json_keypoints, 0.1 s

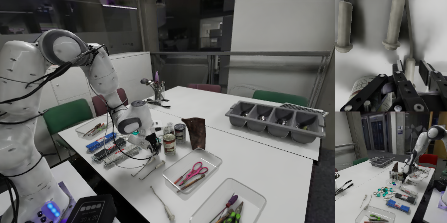R 516 -63 20, 20 2 -98, -12 99 0, 31. Camera 27 -674 627, 65 64 -41, 68 -73 -7
{"arm": {"points": [492.2, -65.9, 138.0, 519.1, -88.3, 20.4, 513.1, -37.5, 20.4]}}

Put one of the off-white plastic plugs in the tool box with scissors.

{"arm": {"points": [492.5, -64.9, 137.8, 519.3, -86.4, 20.3, 513.7, -37.9, 20.3]}}
